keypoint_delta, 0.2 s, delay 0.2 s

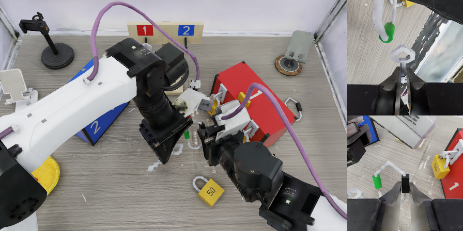R 83 542 258, -41 26 87, 90 -1 43, 10. L -9 550 200, 39 87 -31, 46 -47 -75, 7. Camera 720, 2 88 48, 100 -2 0

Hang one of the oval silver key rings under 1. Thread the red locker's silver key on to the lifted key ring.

R499495500509494507490494498 L499498500497503506504496495
